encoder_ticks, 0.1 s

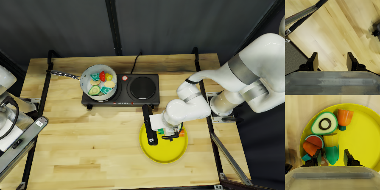R joints 20 -6 -26 0 32 14, -124 -212 64, -1 0 -100, -99 -11 1, 51. L joints -37 -40 -39 0 79 0, -171 308 285, 0 0 -100, 80 -60 0, 59. Camera -299 -82 886, 40 -2 -91, -4 -100 1
2281,1975,1751,2053,2416,2202,51,1627,1592,1603,2050,2946,2048,59

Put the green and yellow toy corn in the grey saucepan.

2283,1998,1760,2052,2389,2205,51,1627,1592,1603,2050,2946,2048,60
